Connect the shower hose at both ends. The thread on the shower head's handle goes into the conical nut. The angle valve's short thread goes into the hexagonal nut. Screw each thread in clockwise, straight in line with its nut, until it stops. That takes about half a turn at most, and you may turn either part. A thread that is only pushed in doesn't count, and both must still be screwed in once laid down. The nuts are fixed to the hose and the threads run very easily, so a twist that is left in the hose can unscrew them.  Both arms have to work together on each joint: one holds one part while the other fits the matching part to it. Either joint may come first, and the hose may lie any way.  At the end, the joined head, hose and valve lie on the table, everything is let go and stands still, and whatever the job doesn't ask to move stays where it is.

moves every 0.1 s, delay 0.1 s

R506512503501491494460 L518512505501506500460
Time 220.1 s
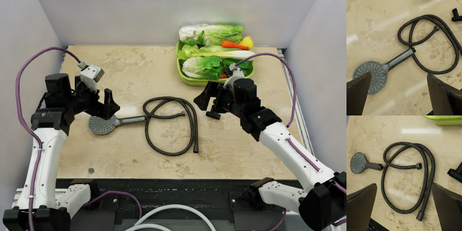C561 R537685374450547573584548526088 L453678366549553569586486450087

R513524506502482488460 L536525511503512500460
R519537508505472484467 L554536517504517500466
R520544507507464482494 L560537524507519500492
R516544503511459485500 L558529529511517499500
R512539503514457488500 L557523532514517498500
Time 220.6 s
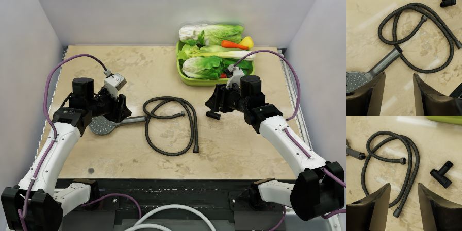C561 R545697378445555563583537541045 L469693367560557556575485435042

R512537503519456493500 L558522533515517497500
R512535505523456498500 L561522534515518496500
R512533506527459502500 L562523532515519496500
R512531506530462506500 L563521530516520495500
R508524505531466509500 L563518528516521494500
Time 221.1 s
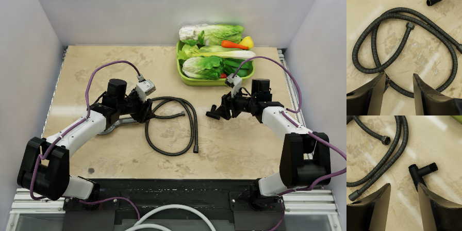C561 R555715381427553543561523576045 L490710375571556543559487420042

R506519506532470511500 L565513529517522493500
R501508504527477510500 L566507531517522492500
R498501502523482509500 L566503531518522491500
R495493499516487507500 L554496525516519491500
R494491498511491506500 L541492519514515492500
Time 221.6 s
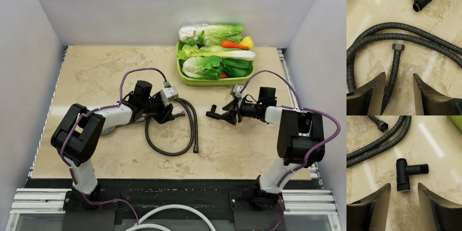C561 R559725383414537535540505592045 L510726382580552529539491408042

R494492497506493505500 L526485513511510493500
R495494496504495504500 L518480511510507493500
R495495496502496504500 L514481508508506494500
R496496496501496504500 L513482506507505495500
R496496496501497504500 L512484506506505495500
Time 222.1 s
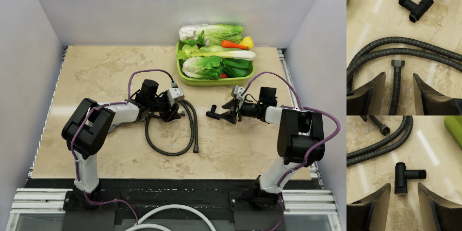C561 R559724384412533534535499594045 L516727385583549526532495405042

R497498497500498503500 L511484506506504496500
R499499498 L510486506506504496500
L506492503504503498500
L503497500
hold
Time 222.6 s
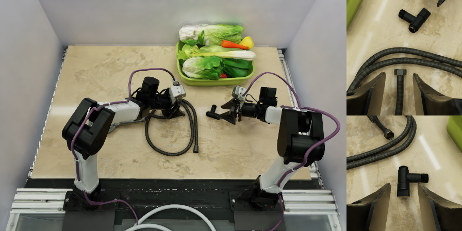C561 R558723383410530532533499594045 L519723386586544525528500404042

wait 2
L499502500
hold
R497512500 L503512501
R493522501 L506522502
R492528502 L508528503
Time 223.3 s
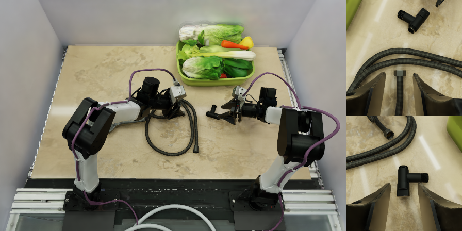C561 R558724383410530532533499594045 L519724386586544524527500404042

R493526505 L507527503
R493518508503500499500 L504518505
R494514509504500498500 L503512506503498498500
R495509508503500498500 L501507506502498498500
R496505506502501498500 L500505504501498499500
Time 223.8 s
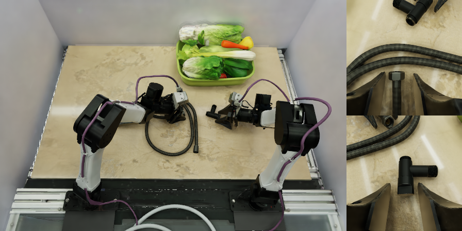C561 R556734383410529531533501594045 L522734386587545523526499403042

R497502505 L499503502
R497501504 L498501502
R497501503 L498501501
R497502502 L498501501
R498502502 L498501501
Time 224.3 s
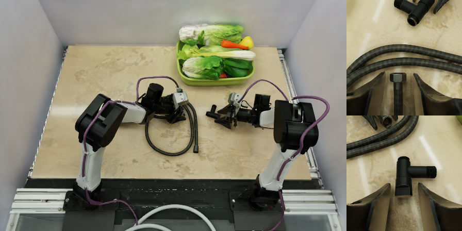C561 R556735383410529532533500594045 L522735387587544523526500403042

R500501502 L498501501
L498502500
L498502500
R500499501501500500460 L498502500499498500460
R500499500501499500460 L498503499499498500460
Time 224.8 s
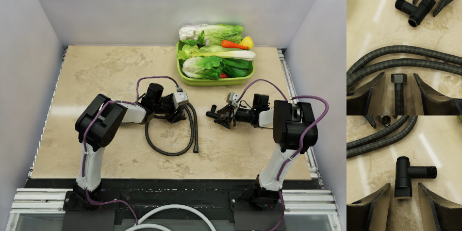C561 R556735384411531532534500594038 L522735387587543524526500404035

R500499500501499500469 L498503499500499500472
R500499500501499500476 L498503499500499501475
R500499500500499500476 L498503499500500501475
R500499500500499500476 L498503499499500501475
L498503499
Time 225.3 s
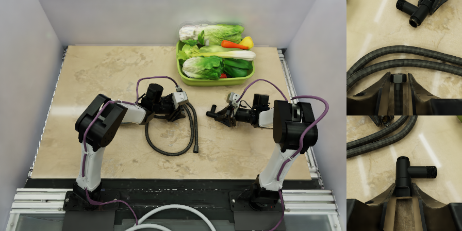C561 R556735384411531532534499594025 L522735388587543525527500404025

L498502499
L498503499
L499503498
L499502498
L499502498
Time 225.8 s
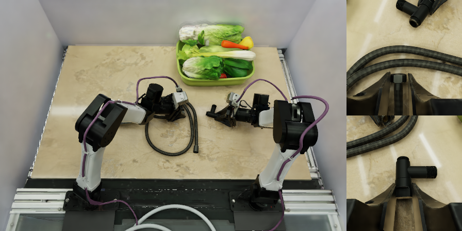C561 R556735384410531532533499594025 L522735388587543525527500404025

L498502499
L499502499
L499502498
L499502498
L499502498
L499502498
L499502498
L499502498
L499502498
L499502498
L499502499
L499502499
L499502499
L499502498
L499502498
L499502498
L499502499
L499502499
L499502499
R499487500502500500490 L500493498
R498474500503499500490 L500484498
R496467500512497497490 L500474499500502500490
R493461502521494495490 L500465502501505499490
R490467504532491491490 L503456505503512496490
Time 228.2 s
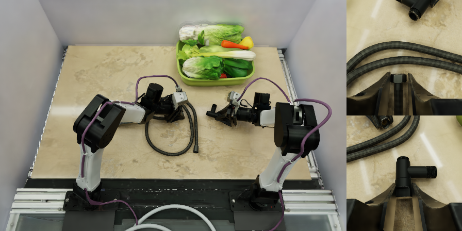C561 R556731383410531532533497594025 L521735385585547522527497404025

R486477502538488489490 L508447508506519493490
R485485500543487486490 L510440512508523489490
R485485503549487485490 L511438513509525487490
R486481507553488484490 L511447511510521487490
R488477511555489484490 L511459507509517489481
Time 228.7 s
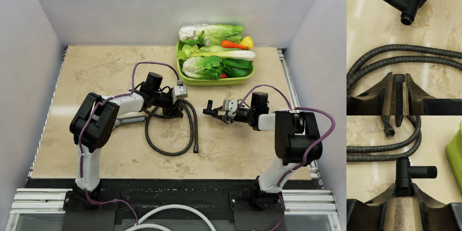C561 R550725382409528529516459590025 L520725385588548505510492401010

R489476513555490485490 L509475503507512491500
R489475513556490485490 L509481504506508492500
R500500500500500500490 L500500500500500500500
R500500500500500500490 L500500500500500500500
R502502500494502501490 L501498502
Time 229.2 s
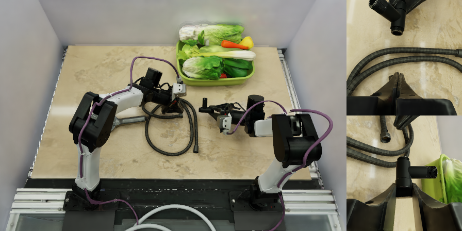C561 R546722382408525529500426567025 L520723382588547496501490401000

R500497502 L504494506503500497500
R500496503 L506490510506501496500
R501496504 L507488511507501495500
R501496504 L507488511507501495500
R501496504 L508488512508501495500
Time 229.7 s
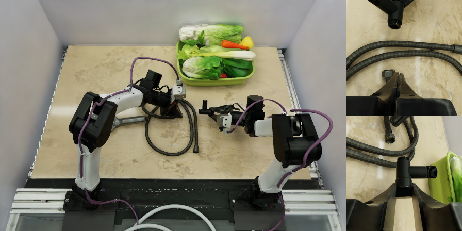C561 R546723381408526528501429570025 L518725380586550494502485401000

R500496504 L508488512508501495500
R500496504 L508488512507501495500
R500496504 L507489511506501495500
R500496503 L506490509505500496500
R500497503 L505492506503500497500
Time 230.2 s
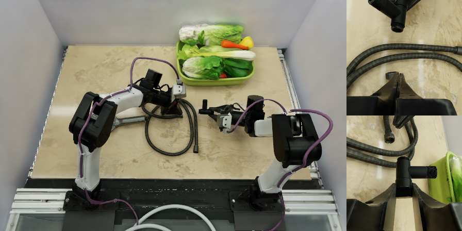C561 R546723381408526528501428570025 L519724382587548496502489401000

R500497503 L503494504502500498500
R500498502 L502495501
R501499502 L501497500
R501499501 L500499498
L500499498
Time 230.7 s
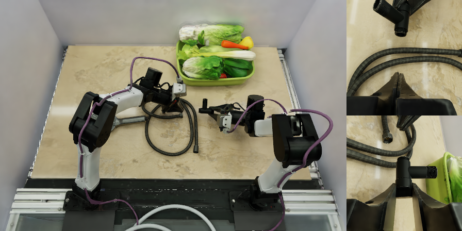C561 R546722382408526529501427569025 L520723384588547498501493400000

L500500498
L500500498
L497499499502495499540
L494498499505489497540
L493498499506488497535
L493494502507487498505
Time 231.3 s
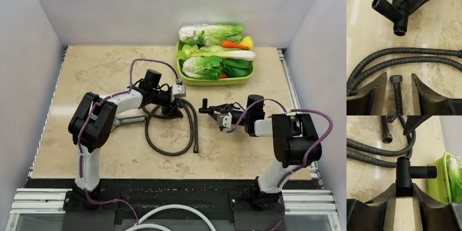C561 R546722382408525529501427569025 L519724382589545500504492400039

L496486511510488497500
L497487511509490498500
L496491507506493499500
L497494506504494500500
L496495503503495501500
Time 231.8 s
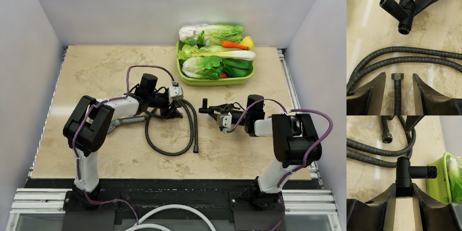C561 R546722382408525529501427569025 L518723384590542510512497401041

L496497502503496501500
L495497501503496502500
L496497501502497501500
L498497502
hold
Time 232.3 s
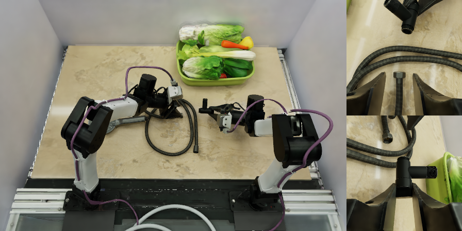C561 R546722382408526529501427569025 L517722384590542514516499401041

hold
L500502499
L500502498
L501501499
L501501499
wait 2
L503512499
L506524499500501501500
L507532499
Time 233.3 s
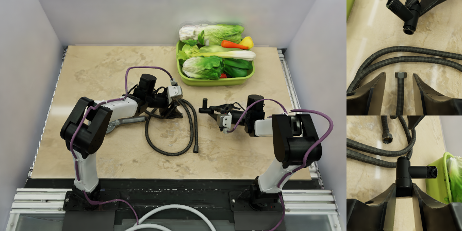C561 R546722382408526529501427569025 L518721385589542515516501401041

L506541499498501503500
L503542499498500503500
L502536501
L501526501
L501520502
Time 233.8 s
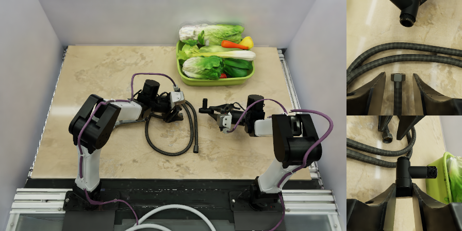C561 R546722382408526529501427569025 L520731384589543514515500401041

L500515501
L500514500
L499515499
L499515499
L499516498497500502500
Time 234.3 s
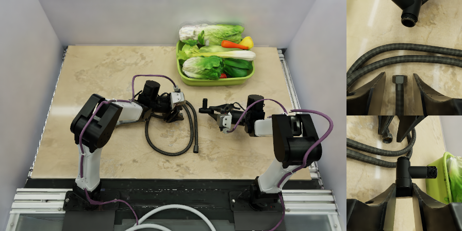C561 R546722382408526529501427569025 L520732385589542515515502401041

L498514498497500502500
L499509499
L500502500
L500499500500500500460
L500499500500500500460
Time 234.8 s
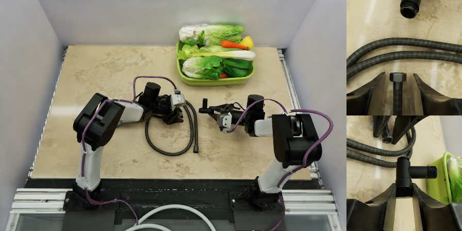C561 R546722382408526529501427569025 L520736384589544514516499401035

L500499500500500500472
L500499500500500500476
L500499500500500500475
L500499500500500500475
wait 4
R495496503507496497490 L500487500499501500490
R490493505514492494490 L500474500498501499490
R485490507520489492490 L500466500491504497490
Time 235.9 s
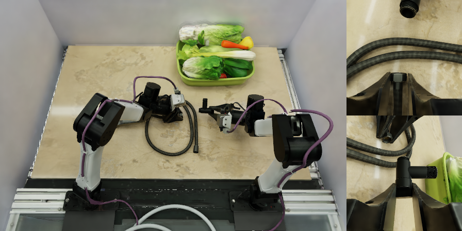C561 R546721383408526529500426567025 L520736384589544514516499401025

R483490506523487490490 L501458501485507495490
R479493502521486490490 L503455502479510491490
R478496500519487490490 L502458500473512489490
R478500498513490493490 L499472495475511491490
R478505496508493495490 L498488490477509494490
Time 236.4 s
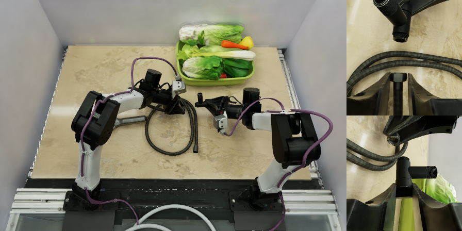C561 R541716387407528524484411543025 L522724387591541501508483402025

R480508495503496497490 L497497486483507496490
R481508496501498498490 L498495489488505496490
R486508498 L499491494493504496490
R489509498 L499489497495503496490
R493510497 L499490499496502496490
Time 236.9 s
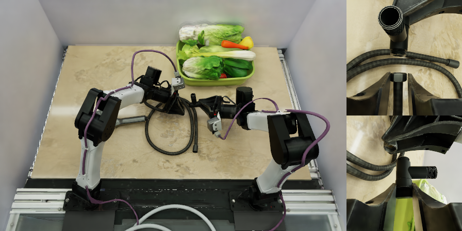C561 R535715386407530522479409535025 L521724384592539491504469405025

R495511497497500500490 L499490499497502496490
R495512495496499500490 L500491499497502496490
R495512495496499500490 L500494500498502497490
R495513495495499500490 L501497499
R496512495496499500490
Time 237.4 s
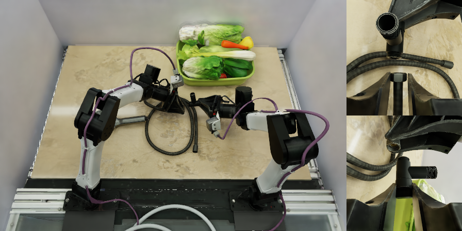C561 R535716387407530522479409535025 L521722384593536488501466406025

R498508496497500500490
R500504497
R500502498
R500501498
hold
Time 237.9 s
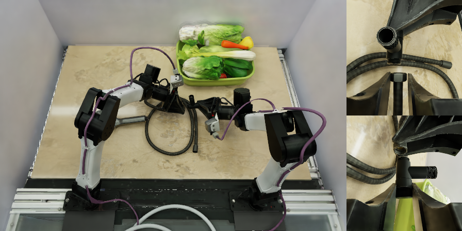C561 R534718386407530521479410538025 L521721384593535487500465406025

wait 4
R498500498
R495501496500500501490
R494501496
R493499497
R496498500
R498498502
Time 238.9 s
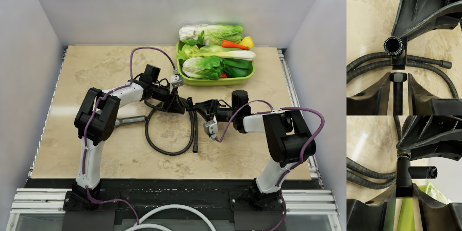C561 R532719384407530520479410538025 L521721384593535487500465406025

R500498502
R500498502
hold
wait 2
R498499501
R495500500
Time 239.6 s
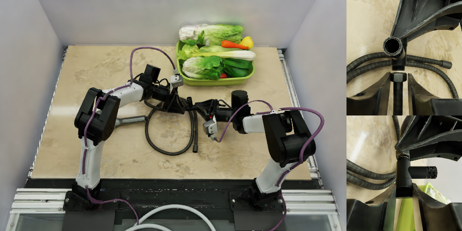C561 R532719384407530521480410538025 L521721384593535487500465406025

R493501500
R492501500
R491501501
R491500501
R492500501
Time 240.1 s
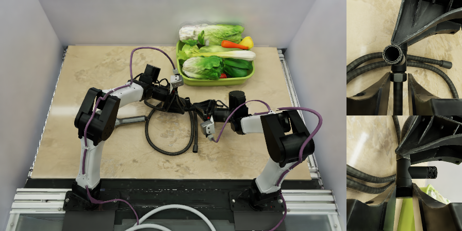C561 R530720384407531521479410539025 L521722384593535487500465406025

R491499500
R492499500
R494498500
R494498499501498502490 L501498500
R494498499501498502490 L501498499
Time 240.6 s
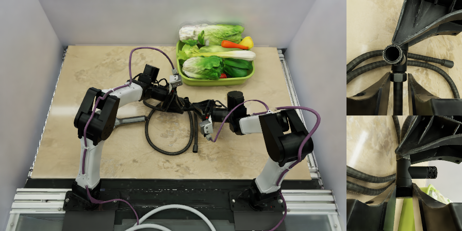C561 R529720384408531523479411540025 L520722385593536488502465406025

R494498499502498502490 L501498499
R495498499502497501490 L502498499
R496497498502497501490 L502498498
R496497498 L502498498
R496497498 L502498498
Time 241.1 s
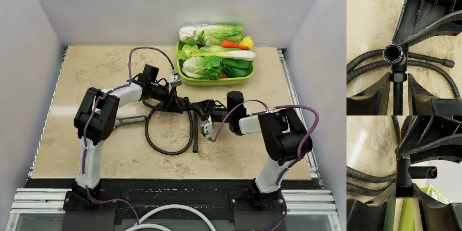C561 R529720384408530523480410539025 L520722385593536489502465406025

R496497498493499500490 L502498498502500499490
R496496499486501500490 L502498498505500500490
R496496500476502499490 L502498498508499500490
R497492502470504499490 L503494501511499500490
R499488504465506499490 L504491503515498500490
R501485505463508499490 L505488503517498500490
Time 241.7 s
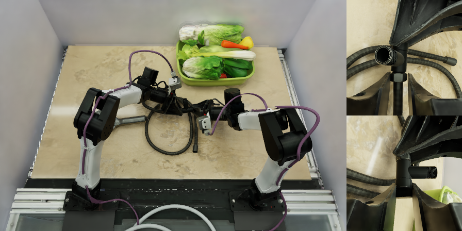C561 R528723384409537517479422559025 L519725384593537490503467406025

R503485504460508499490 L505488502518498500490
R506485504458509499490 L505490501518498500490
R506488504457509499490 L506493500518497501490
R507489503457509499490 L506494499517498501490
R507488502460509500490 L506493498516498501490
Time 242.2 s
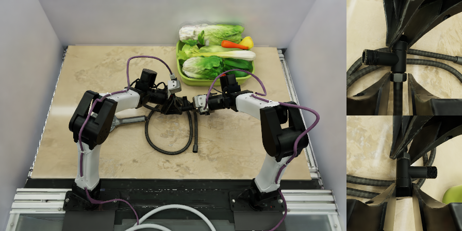C561 R527721385412548505483459590025 L519724385592538500507483402025

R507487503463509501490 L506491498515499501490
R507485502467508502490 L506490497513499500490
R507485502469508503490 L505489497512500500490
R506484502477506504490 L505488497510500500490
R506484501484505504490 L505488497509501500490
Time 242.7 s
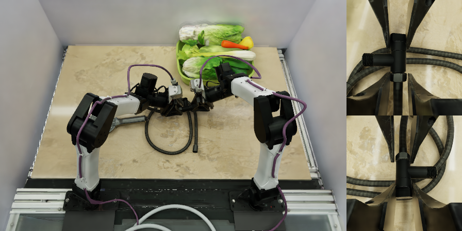C561 R527722386415552492489498599025 L519725385591540508510495401025

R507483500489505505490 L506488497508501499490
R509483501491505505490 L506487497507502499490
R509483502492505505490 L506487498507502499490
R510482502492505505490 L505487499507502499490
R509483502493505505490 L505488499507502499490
